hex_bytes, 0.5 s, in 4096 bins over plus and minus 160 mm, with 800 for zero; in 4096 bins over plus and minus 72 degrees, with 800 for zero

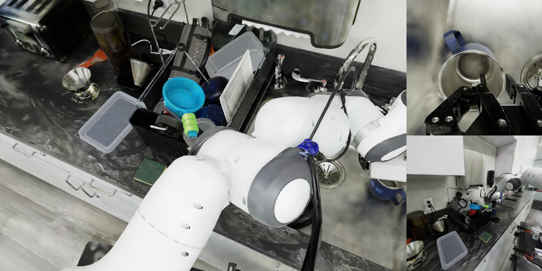R 381 965 441, 4 100 -1, -97 4 23, 35. Camera 1046, -12 83 54, 99 14 0

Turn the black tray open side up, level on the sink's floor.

8A39196777D681A820B2C
